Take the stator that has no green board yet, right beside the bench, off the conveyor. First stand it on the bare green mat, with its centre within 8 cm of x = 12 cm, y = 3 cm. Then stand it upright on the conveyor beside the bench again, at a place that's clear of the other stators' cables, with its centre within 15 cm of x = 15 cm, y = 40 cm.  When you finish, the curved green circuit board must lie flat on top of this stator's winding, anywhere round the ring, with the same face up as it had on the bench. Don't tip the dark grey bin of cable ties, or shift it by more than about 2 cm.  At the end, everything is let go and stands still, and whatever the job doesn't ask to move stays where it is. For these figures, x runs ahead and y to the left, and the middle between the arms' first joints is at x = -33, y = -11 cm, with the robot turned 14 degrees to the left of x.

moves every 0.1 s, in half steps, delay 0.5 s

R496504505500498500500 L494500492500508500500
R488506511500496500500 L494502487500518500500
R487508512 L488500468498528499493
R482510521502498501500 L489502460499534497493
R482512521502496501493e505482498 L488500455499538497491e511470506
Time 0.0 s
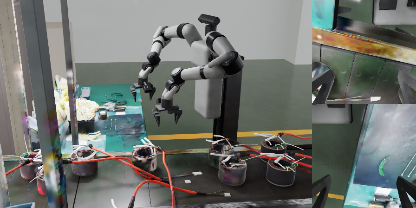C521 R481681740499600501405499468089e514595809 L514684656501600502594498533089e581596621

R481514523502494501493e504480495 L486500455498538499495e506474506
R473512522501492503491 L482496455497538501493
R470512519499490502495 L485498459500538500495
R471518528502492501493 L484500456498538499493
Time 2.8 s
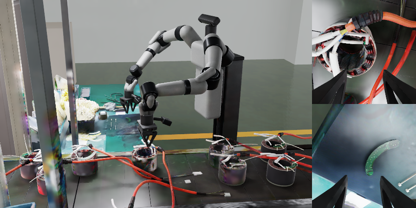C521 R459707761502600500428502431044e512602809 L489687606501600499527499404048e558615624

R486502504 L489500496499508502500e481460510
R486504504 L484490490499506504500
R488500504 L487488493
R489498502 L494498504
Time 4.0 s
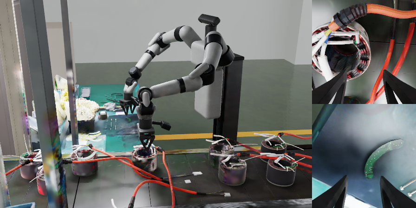C521 R458710762501600500429501430044e511604808 L487688602501600500517499401048e553610627

hold
hold
hold
hold
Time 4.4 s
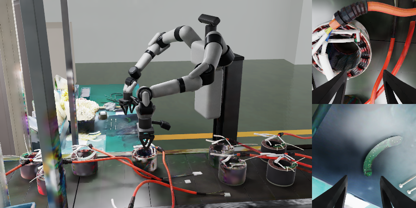C521 R458710762501600500429500430044e511604808 L487687602500600500516499401048e553610627

hold
R494508498500498500488 L502528501500498500495
R491518495500498500488 L504558501500496500495
R493524495500498500494 L506578500
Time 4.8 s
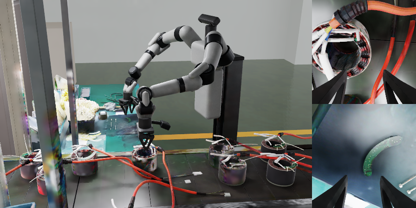C521 R458710762501600500429500430044e511605808 L487687602500600500516499401048e552611627

R501528496 L508586501e470522523
R503518499 L503554499e470500523
R501512498 L497532503
R500512500 L482520502
R500512500 L493526502
R502510501 L502524501e479502518
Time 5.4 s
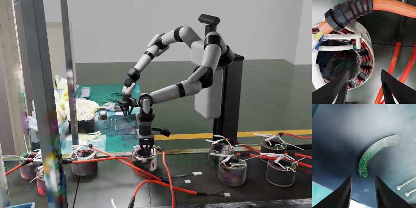C521 R456714761500600500430500429031e510607807 L488701602500600499518499402043e550614629

R501508498 L504514499e479494516
R500508500
R502506501501500498476 L489492500499500502460
R502504501501500498476 L496498501500500500460
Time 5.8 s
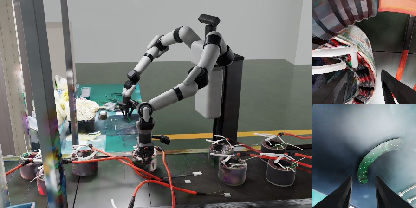C521 R456716761500600500429500429031e509609806 L486706603500600499518499402043e546615632

R500500500500500500487 L500500500500500500471
R500500500500500500495 L500500500502500501475
R501500503500500500495 L500500500500500500475
R501500503500500500495 L499500504502500501475
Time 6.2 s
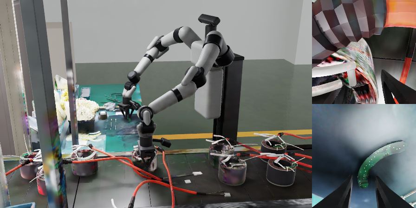C521 R456717761500600500430500429020e509609806 L487708602500600500518499402029e544615634

hold
hold
R502492501 L497494501
R500484500 L497488501
